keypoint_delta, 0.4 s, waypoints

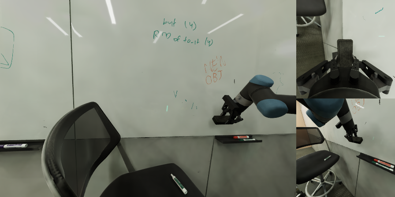R 488 213 705, -8 81 57, -14 -58 80, 44. Camera 399, 1 16 99, 100 -6 0

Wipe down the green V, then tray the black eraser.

R580565560502501470511558414
